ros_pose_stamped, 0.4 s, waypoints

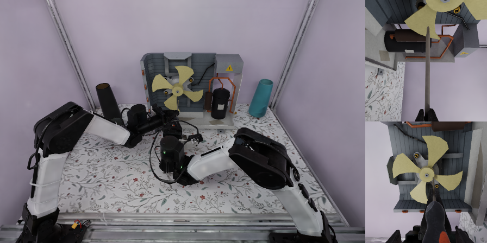R 351 18 192, 100 -6 4, 4 3 -100, 58. L 453 22 183, 62 -79 -1, 1 -1 100, 5. Camera -176 -38 661, 77 4 -64, 4 -100 -1
right_pose: {position: {x: 0.3512, y: 0.0181, z: 0.1919}, orientation: {x: -0.468, y: 0.510, z: -0.517, w: 0.504}}
right_gripper: {position: 0.0582}
left_pose: {position: {x: 0.4528, y: 0.0217, z: 0.1833}, orientation: {x: 0.671, y: 0.233, z: 0.229, w: 0.665}}
left_gripper: {position: 0.0048}

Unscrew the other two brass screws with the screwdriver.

right_pose: {position: {x: 0.3504, y: 0.0191, z: 0.1920}, orientation: {x: -0.504, y: 0.478, z: -0.481, w: 0.535}}
right_gripper: {position: 0.0600}
left_pose: {position: {x: 0.4515, y: 0.0221, z: 0.1870}, orientation: {x: 0.671, y: 0.228, z: 0.231, w: 0.667}}
left_gripper: {position: 0.0000}
